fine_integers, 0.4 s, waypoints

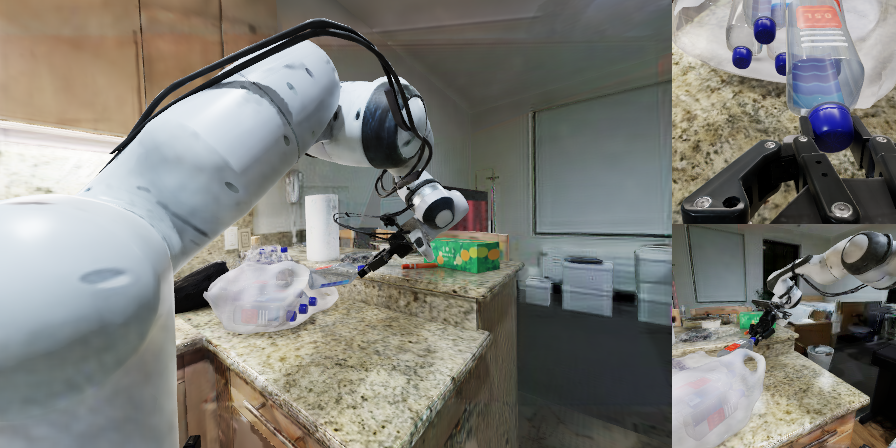R 644 147 142, -34 73 -59, 91 42 0, 31. Camera -48 -280 319, 80 60 -4, 60 -80 -4
64425,14695,14155,-12311,-19112,-6220,3120

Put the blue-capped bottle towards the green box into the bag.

60456,25763,11269,-11839,-17758,-6920,48
